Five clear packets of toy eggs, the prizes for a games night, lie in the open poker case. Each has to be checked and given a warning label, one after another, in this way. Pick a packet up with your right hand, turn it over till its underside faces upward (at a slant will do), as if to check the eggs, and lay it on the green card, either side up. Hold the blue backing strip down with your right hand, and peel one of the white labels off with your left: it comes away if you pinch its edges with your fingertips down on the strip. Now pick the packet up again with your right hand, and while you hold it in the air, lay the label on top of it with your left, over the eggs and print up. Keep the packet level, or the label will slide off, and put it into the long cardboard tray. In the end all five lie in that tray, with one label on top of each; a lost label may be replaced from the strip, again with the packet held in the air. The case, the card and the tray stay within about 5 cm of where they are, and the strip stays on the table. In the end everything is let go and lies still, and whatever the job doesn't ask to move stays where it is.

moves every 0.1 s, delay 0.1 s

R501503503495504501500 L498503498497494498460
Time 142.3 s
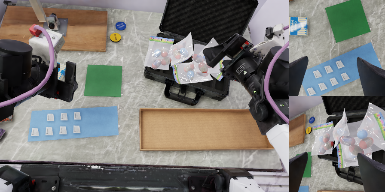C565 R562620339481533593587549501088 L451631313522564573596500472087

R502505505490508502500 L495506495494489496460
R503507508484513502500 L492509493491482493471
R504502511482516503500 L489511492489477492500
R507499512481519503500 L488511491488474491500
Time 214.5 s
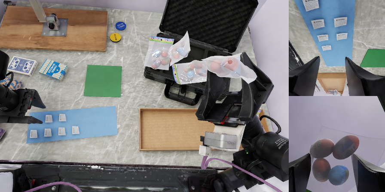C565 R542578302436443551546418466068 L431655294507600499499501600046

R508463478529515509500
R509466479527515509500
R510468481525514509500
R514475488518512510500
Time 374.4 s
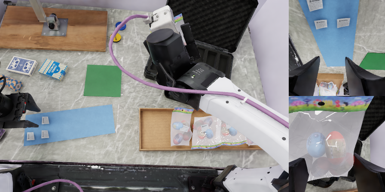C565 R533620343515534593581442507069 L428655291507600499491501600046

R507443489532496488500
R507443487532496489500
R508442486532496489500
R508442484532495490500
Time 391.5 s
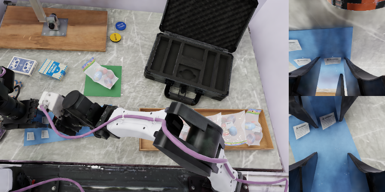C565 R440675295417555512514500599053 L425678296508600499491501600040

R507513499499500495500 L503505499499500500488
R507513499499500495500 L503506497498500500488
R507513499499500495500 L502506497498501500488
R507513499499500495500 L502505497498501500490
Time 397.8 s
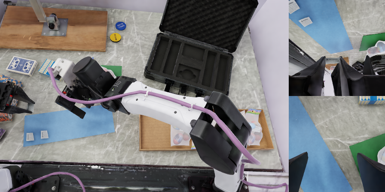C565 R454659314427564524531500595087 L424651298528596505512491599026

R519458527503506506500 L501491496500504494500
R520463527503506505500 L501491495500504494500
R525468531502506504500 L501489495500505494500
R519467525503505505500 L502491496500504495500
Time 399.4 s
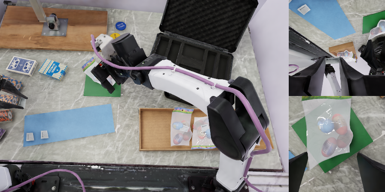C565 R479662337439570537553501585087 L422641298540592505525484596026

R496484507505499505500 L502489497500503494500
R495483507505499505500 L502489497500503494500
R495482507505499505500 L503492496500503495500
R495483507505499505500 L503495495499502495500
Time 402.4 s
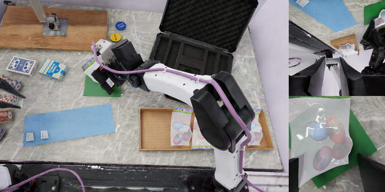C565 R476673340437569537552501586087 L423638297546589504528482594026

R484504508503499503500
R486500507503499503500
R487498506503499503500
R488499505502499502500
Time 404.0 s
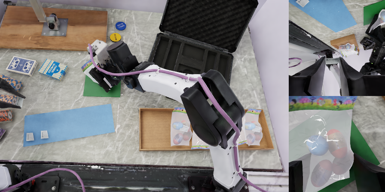C565 R472675342435566538550500586068 L423638297546589504528482594026

R499494502501500501494
R497487504503500503504
R495476506504500505500
R493465507506500506500
R494450505506500506500
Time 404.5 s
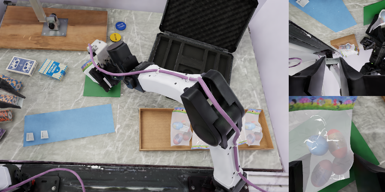C565 R471675343435565538550500586068 L423638297546589504528482594026

R495436503506499506500
R496437502505499506500
R505442488504496505500 L507499501499500500500
R515456474502493502500 L514499502498501500500
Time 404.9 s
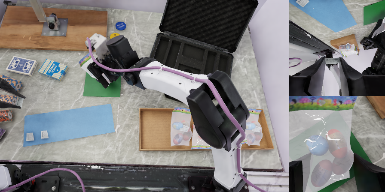C565 R470666344432562540550499587068 L423638297546589504528482594025

R519472469500492500500 L516498502
R525486460498491498500 L527497504497503500500
R526493457498490497500 L536495505496503500500
R525498458498490497500 L537495506497503500500
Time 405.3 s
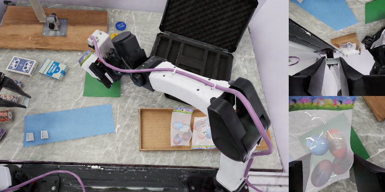C565 R474657337429560537545498589068 L428638298546589500530485594025

R524494458499489498500 L539493507497502500500
R522490458499489499500 L540492509497500500500
R522491458499489499500 L540491510497500499500
R523492456499489499500 L544489512497501499500
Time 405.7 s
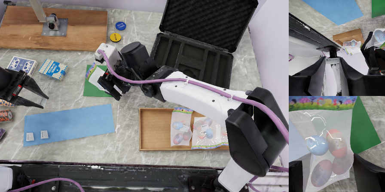C565 R481658326428562530537499593068 L440638298545589492536490593025

R524494455499488498500 L544488515498500498500
R524497456498489498500 L543489516498500498500
R525498455498488497500 L545489515498500498500
R526499454497488497500 L546488515497500498500
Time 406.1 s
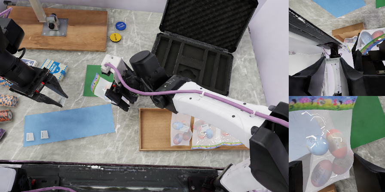C565 R486656316425562523528498596068 L453637300544589485541495591025

R526501454497489497500 L544488514497501498500
R525502456497489497500 L546488513497501497500
R524503458497490497500 L547488512496501497500
R522504462496491497500 L545488510497501497500
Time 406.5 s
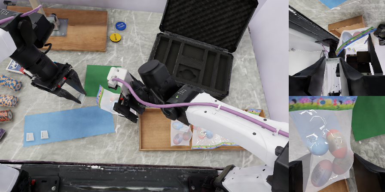C565 R492655306424563516519498598068 L466635303543588480545499589025

R518504471496493497500 L547491508497501497500
R513504479496495497500 L546495504496500498500
R509505484497497497500 L537496503497500498500
R509506486497497497500 L532501501499499497500
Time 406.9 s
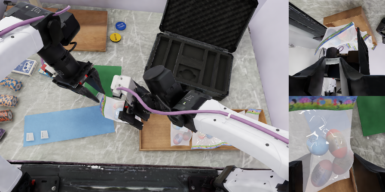C565 R495654300424564512514498599068 L479635304542587474548503588025

R508506487497498498500 L526504500500498497500
R509505488497498498500 L525506499501498497500
R508504489497499498500 L520506497
R505502493 L517507496
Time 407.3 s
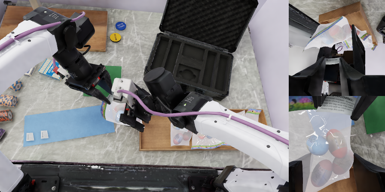C565 R496655298425565510513499599068 L486637303542587474548503588025

R502501496 L514506497
R500502498 L513506496
L513505495
L512504495
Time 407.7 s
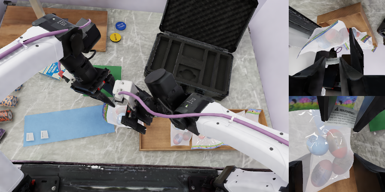C565 R497655297425566509512500599068 L488640302542587474547503588025

L512504495
L512503495
L511501496
L509498497
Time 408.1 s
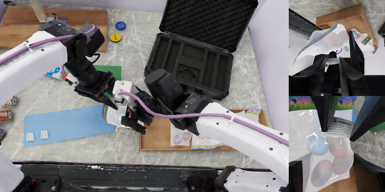C565 R497656297425566509512500599068 L490643302542587474547503588025

L507497497
L506496497
L505496496
L505496496
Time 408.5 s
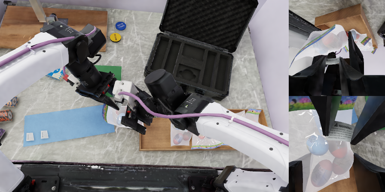C565 R497656297425566509512500599068 L491643302543587475547503588025

L504496496
L503496498
L501496499
L500496500
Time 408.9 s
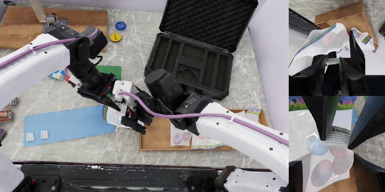C565 R497656297425566509512500599068 L492643301544586474547503588025

L500496500
L500497500
L500498500
hold
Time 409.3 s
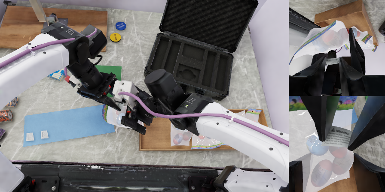C565 R497656297425566509512500599068 L492643301544586474547502588025

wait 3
L503503498
L505506497
L506507496
L507507496
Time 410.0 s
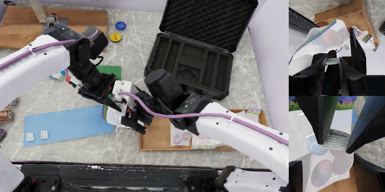C565 R497656297425566509512500599068 L493643300544586474547502588025

L507506498
L507506498
L507506498
L505505499
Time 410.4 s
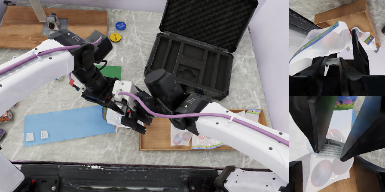C565 R497656297425566509512500599068 L495645298544586474547503588025

L503503500
L501501501
hold
hold
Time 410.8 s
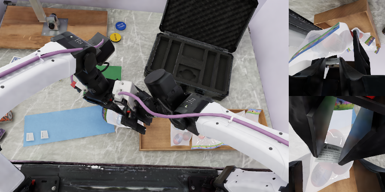C565 R497656297425566509512500599068 L496646298544586474547503588025

L500501500500500500514
L499501500500500500511
L500501500500500500509
hold
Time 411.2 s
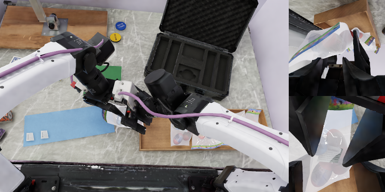C565 R497656297425566509512500599068 L496646298544586474547503588037

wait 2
L494495503
L489491506
L480482511
L472472515
L465464519
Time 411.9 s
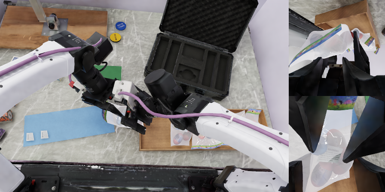C565 R497656297425566509512500599069 L494645299544586474546503589036

L462463516501501501500
L471475506
R504500500500506500500 L472486499498501503510
R508501499500512500500 L471494495498500505510
